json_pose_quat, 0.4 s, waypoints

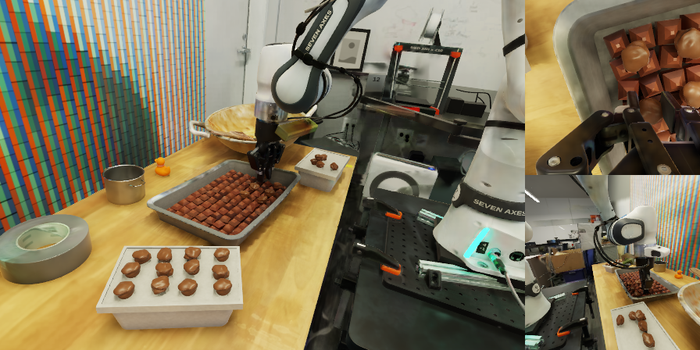R 506 -23 46, 0 0 -100, 26 97 0, 23. Camera 213 680 414, 35 -83 -43, -90 -43 9
{"arm": {"position": [0.506, -0.023, 0.046], "rotation": [0.001, 0.130, 0.992, -0.002], "gripper": 0.023}}

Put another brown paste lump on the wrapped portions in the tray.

{"arm": {"position": [0.505, -0.023, 0.047], "rotation": [-0.001, 0.130, 0.992, -0.002], "gripper": 0.036}}
